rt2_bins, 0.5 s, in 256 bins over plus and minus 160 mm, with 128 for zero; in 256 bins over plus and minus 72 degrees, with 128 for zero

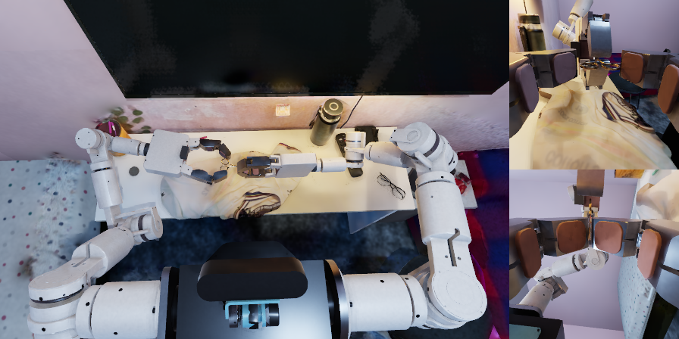R 428 54 182, -5 99 9, 0 9 -100, 4. L 442 71 187, -18 -98 -8, -98 18 0, 36. Camera 41 -1 1181, 36 -2 -93, -3 -100 0

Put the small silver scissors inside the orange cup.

0 128 127 128 128 128 128 239 128 127 128 128 128 128 144
